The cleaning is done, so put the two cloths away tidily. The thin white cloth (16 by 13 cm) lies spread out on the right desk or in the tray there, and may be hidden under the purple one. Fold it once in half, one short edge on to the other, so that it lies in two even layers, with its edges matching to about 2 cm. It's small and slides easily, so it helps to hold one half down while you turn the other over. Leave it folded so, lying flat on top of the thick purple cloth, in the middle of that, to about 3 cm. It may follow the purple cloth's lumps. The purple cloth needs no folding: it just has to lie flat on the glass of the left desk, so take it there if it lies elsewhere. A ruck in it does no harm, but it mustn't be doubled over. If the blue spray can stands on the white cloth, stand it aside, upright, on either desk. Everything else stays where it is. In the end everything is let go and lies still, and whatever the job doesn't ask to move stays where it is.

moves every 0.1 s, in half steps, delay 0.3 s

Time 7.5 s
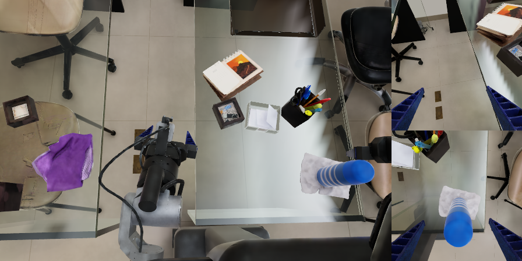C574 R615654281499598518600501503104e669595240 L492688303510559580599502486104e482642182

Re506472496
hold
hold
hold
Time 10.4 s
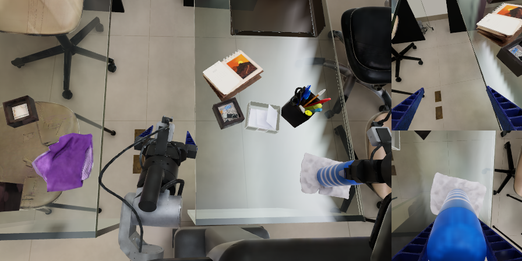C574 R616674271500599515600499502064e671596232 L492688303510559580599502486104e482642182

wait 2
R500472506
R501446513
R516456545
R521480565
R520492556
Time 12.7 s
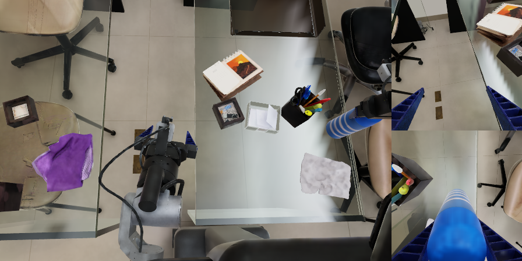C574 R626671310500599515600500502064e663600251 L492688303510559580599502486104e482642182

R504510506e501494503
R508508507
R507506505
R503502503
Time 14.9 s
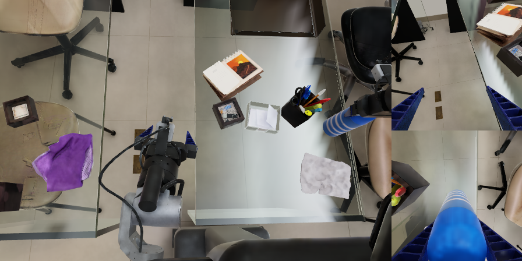C574 R627676313500599516600499502064e662601252 L492688303510559580599502486104e482642182

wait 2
R501502498500500500529
R501502498500500500529
R501500498500500500521
hold
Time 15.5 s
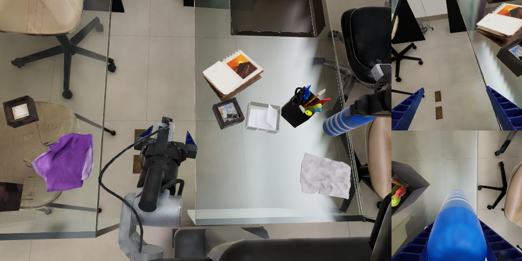C574 R627676313500599516600500502071e662601252 L492688303510559580599502486104e482642182

hold
hold
hold
R499498470
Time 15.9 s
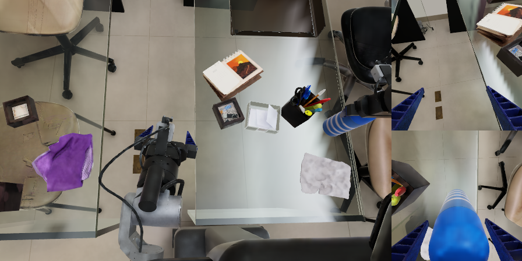C574 R627676313500599516600500502091e662601251 L492688303510559580599502486104e482642182

R498498441
R497498434
R490500435498500499496
R482504432499502497500
R483504447
R467510459498504495481
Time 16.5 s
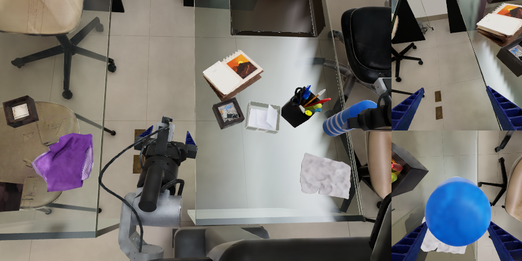C574 R627676302501599516600499501091e666598245 L492688303510559580599502486104e482642182

R452516463496512490482
R443518464495508491491
R446518467497508492481
R443520464496510490481
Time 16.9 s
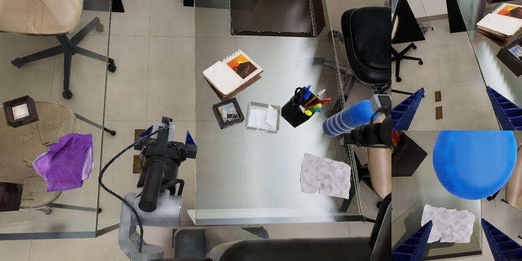C574 R622678292506599515600495496076e666599244 L492688303510559580599502486104e482642182

R443520464495508491490
R445520467495508491481e454524550
R445524465496510490482e448520554
R454520470496508490490
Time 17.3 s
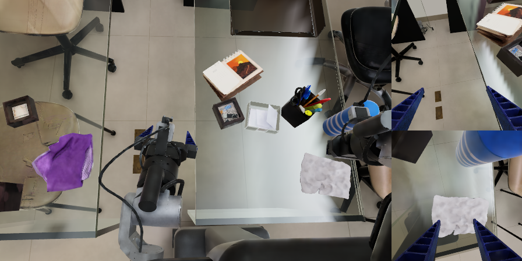C574 R611682284514598511598488488053e658610252 L492688303510559580599502486104e482642182

R468530478496504494494
R479538489500502496495
R484536487499504497500e483496521
R490530492e492480525
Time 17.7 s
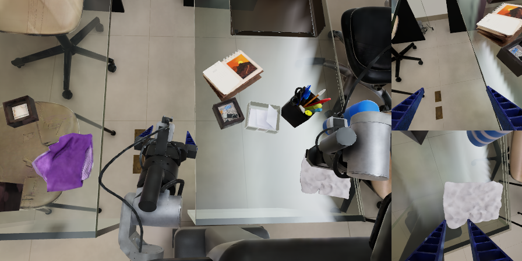C574 R601687277521598507596481481034e648616260 L492688303510559580599502486104e482642182

R503524503
R504522502
R502516501
R499514497e497480518
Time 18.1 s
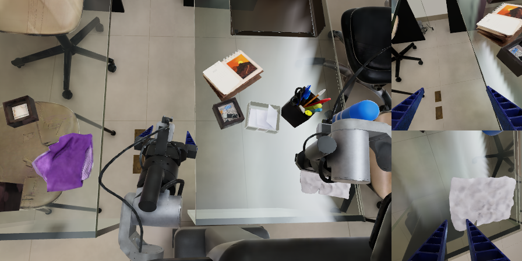C574 R598694276522597506596480479031e645617263 L492688303510559580599502486104e482642182

R498514499e495474524
R505512504
R502512501
R499510502
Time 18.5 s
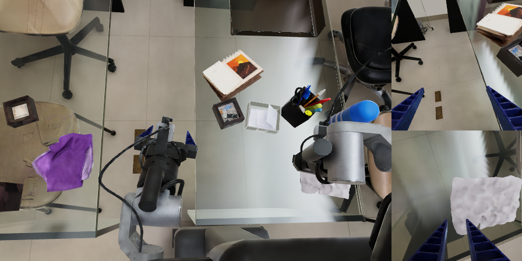C574 R598697275521598506596480479031e645616264 L492688303510559580599502486104e482642182

R498506499e496492509
Re496490509
hold
hold
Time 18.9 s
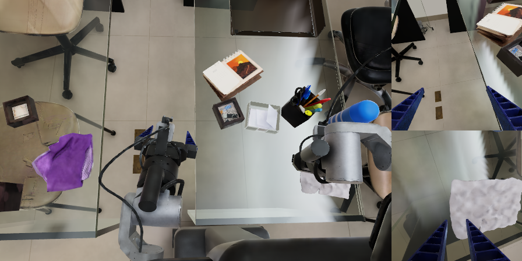C574 R598699275522597506596480479031e644614265 L492688303510559580599502486104e482642182

hold
R501506503
R502510501
R500512500
R500514500
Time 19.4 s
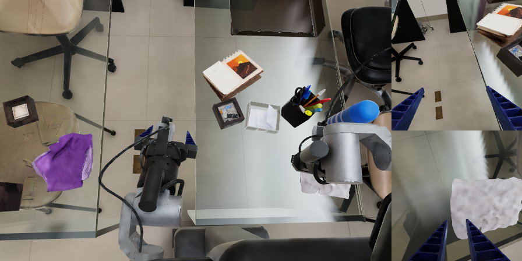C574 R598699276522597506596480480031e644613266 L492688303510559580599502486104e482642182

R498514499e494494510
R498514499e494492510
R501512503
R500512500
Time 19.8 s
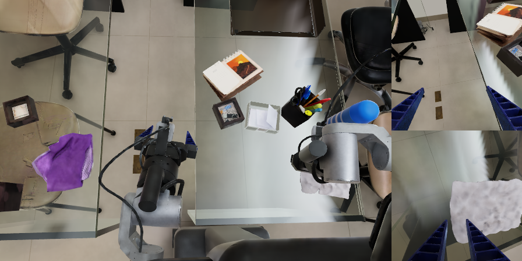C574 R599702276522597506596479479031e644614266 L492688303510559580599502486104e482642182

R498512499
R498512499
R498512499
R498510499
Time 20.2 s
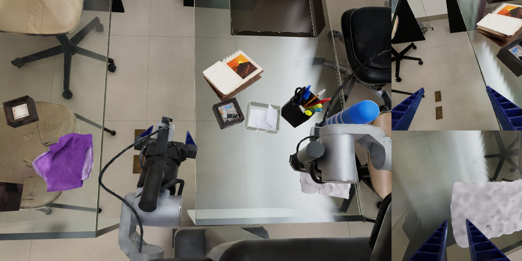C574 R599704276522597506596479479031e643613267 L492688303510559580599502486104e482642182

R498510499
R498510499
R499510497
R500500500
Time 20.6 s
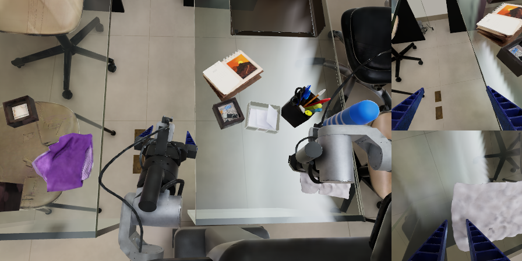C574 R599706276522597506596479479031e643614267 L492688303510559580599502486104e482642182

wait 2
R500498500
R500496500
hold
R500496500500500500470
R500500500500500500470
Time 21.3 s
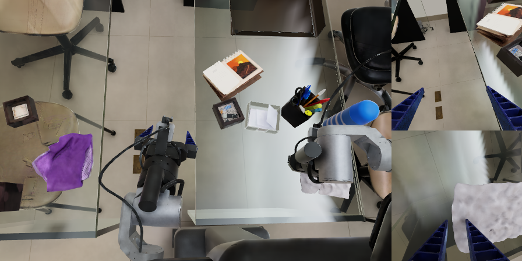C574 R599707276522597506596479479030e643614267 L492688303510559580599502486104e482642182

R499502502500500500484
R499502502500500500492
R500500500500500500492
R500500500500500500492
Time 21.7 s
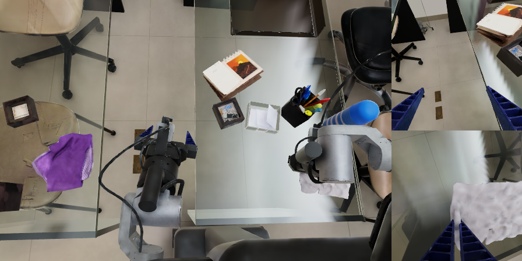C574 R599706276522597506596479479009e643614267 L492688303510559580599502486104e482642182

hold
R500504500
R500506500
R500506500
R500500500
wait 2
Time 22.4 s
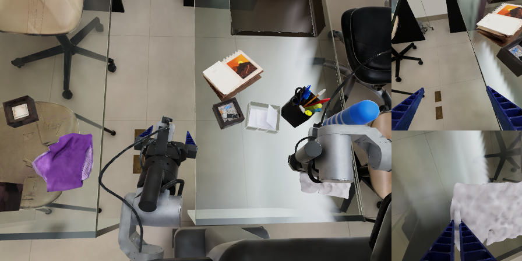C574 R599707276522597505596479479009e643614267 L492688303510559580599502486104e482642182

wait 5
R477488499500508500492
R454476501500518500492
R434480508502524501492
R431488511502528501492
R454494507500518500492
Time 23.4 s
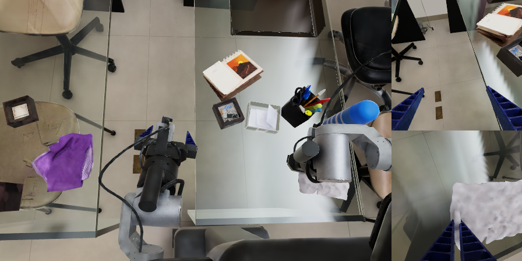C574 R596705276523597504594479475009e641615268 L492688303510559580599502486104e482642182

R455496510500518500492e458496524
R440496510500526500492e443496529
R452496513500518500492
R455494514500520500492
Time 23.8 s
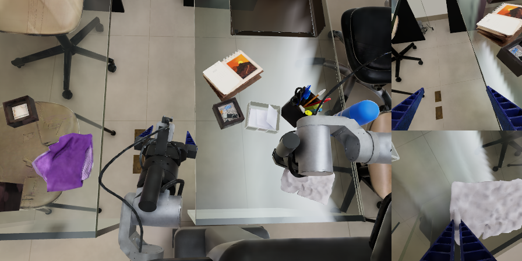C574 R584703277523597501589479459009e631618272 L492688303510559580599502486104e482642182

R443490518501528498492
R454492512500518500492e458488519
R467488517500520500492e470478520
R463484526501528498492
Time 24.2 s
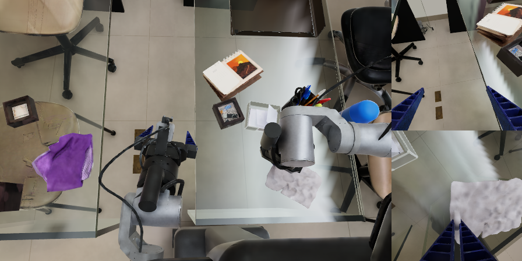C574 R571702279523597496579479443009e620618276 L492688303510559580599502486104e482642182

R457480530502532501492
R462478530500534500492
R468478530500532500492e472476516
R473480528500526500492e476472516
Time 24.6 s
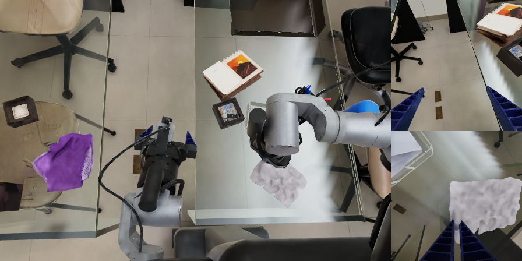C574 R564699283522597493570479431009e613616279 L492688303510559580599502486104e482642182

R483484525501520498492
R488492513500512500492
R489494511500508500492
R489492511500510500492e490480509
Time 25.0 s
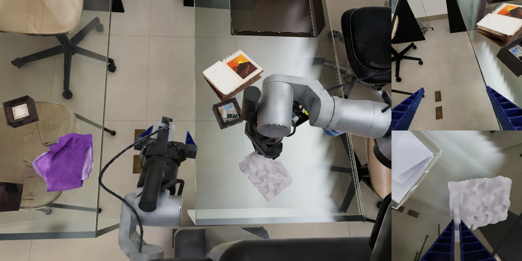C574 R558695288520597488554479418009e608612281 L492688303510559580599502486104e482642182

R489490511500512500492e491476511
R495494513503510499492
R495496511503508499492
R492494510500508500492
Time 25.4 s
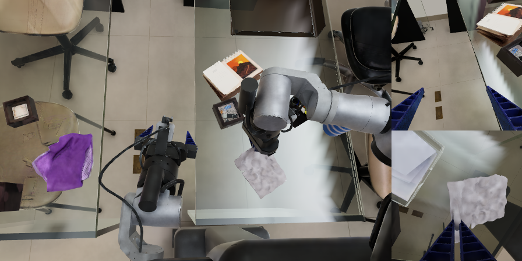C574 R556693290519597486548479415009e606610283 L492688303510559580599502486104e482642182

R490494509500508500492
R493494508500506500492
R497496503e496486505
Re498488506
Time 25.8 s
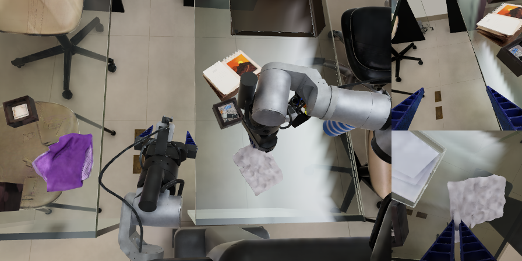C574 R555692292518597486542479412009e604608283 L492688303510559580599502486104e482642182

R503500503
hold
hold
hold
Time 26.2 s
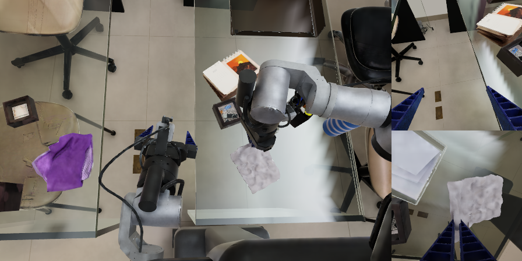C574 R553692292518597485541479411009e603607284 L492688303510559580599502486104e482642182

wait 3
R508478481
R517454464
R521456448
R522470440
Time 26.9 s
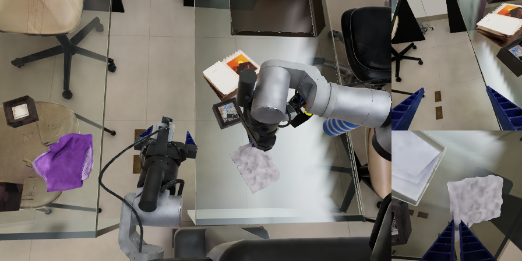C574 R554691292518597485540479411009e605607284 L492688303510559580599502486104e482642182

R515486459
R515498459e523486503
R523506444e530488499
R528518436
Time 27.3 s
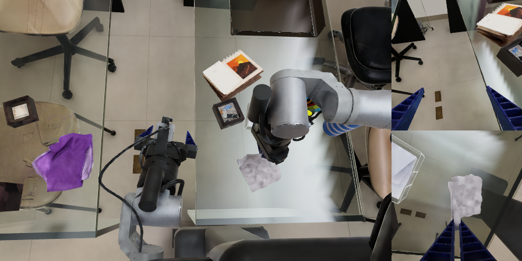C574 R559684283518597486540479411009e612604284 L492688303510559580599502486104e482642182

R528530438
R516520461
R512526470
R511536474
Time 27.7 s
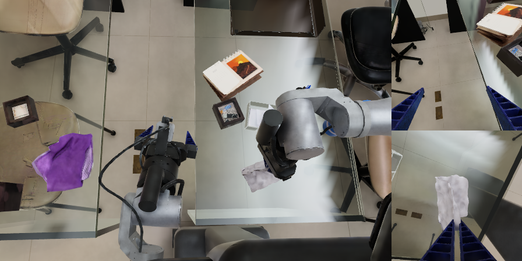C574 R563686272518597486540480411009e617604284 L492688303510559580599502486104e482642182

R513536469
R505520483
R503518488
R502522490
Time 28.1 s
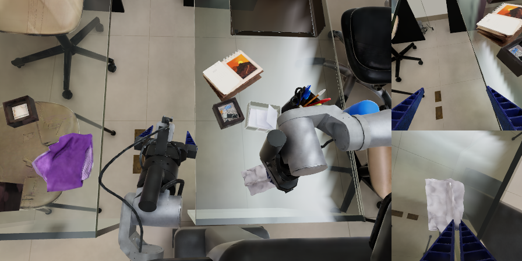C574 R566692266518597486540479411009e620607282 L492688303510559580599502486104e482642182

R503522488
R501520492
R500518496
R500512496
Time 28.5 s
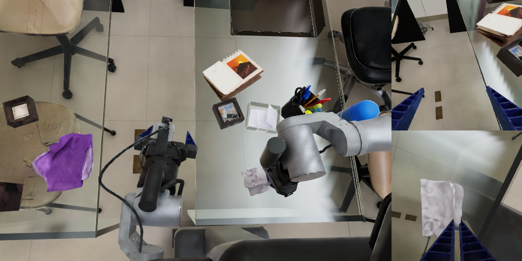C574 R567696264518597485541479411009e621610280 L492688303510559580599502486104e482642182

R499512493
R499512493
R499512493
R498508495
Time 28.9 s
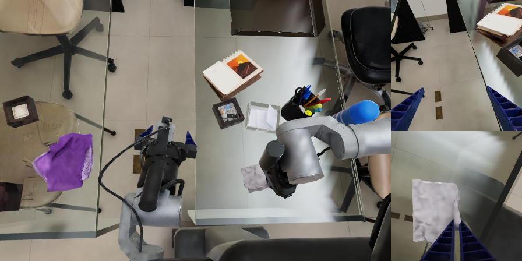C574 R568699263518597486540479411009e621611280 L492688303510559580599502486104e482642182

R498504495
hold
hold
hold
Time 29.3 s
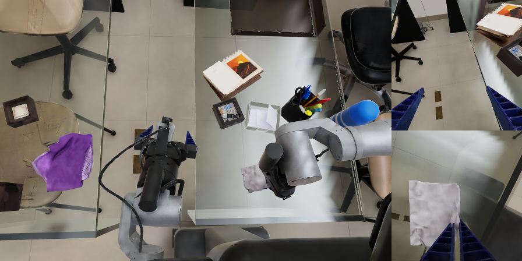C574 R568701262518597486540479411009e621612279 L492688303510559580599502486104e482643183

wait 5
R500500500500500500518 L503496499486494497500
R500500500500500500518 L506492496473488491500
R500500500500500500513 L509478504472486489500e482528566
L507480503471486490500e464524578
R509480495 L509480504471488492500
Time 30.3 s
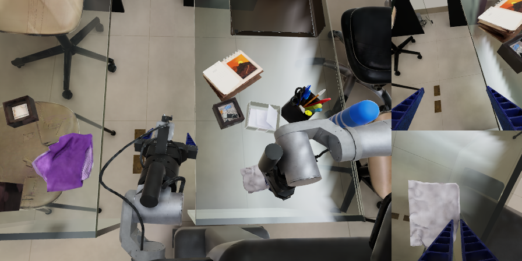C574 R568701262518597485540479411018e621613279 L492689302509565575599499489104e483644186

R516458487 L510482502471488490500
R540460497 L509482504473488491500e471508587
R560474507 L508486501475488492500e461500584
R555484509 L504490502483492495500
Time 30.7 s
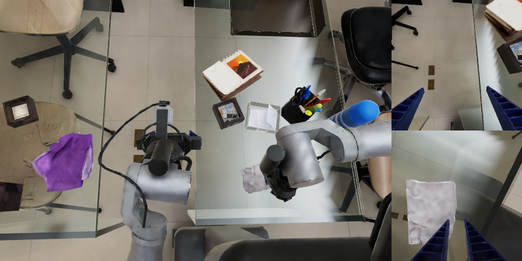C574 R569699261518597485540479411025e622611279 L494686301507581559599490502104e480649202

R552484506 L507494499481492494500
R562482508e565480473 L509496495477490493500e478490564
R555484507e556484473 L511492500481492492500e452480558
R555484507 L506496496480492496500
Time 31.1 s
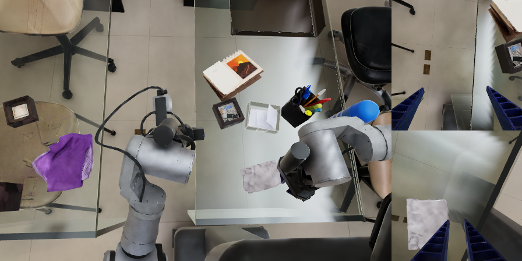C574 R580693262518597486541479411025e634606277 L495684300508590542598485513104e474649219

R563482509 L512496492476490495500
R555484507 L509498495482494497500e439454555
R524492504 L523498486486496497491
R504496500 L544500472486498492491
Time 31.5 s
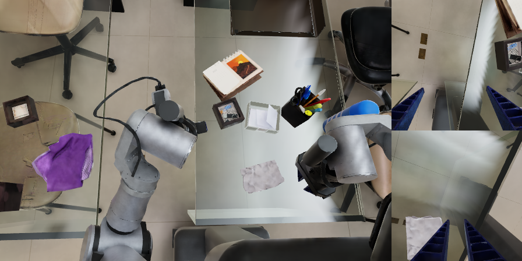C574 R591690263518597486541479411025e643602273 L498683299511595530596482523104e466645229

R500498500 L556504464490502492481e491490516
L556508463493502495486e493494508
L558508463496504494493
L560508464499504493485
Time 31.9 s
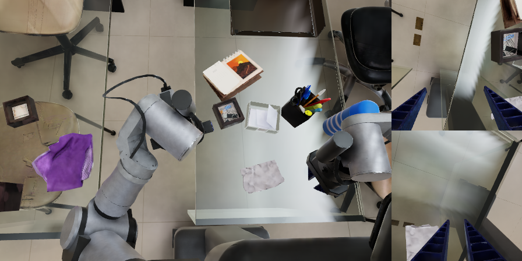C574 R596689264518597486541479411025e648598270 L506683294515597520594480528089e460640236

L561510462496502494486e505500504
L564510459496502494493e499496513
L537504478
L538506475498502495486
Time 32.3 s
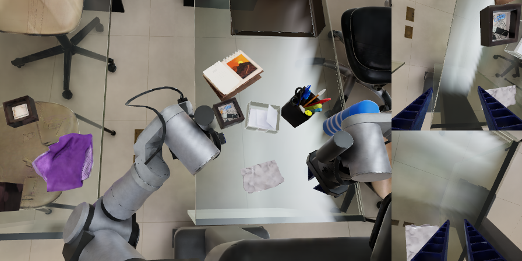C574 R596689264518597485541479411025e648598270 L517684287519597517593477528072e461641237

L553508470496502494486e505498513
L564510459496504494493e506496518
L535506478
L538506475498502495486
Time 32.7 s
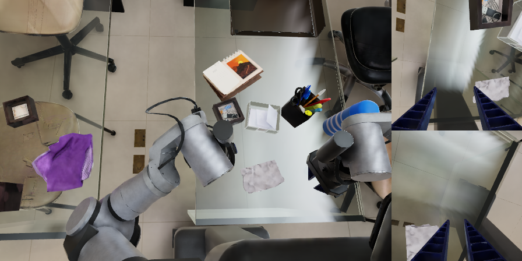C574 R596689264518597485541479411025e648598270 L528686280523596514592474528056e462641238

L554508468499500493486e511500515
L563510457496502494493e513498521
L536506476
L537510478498502495488
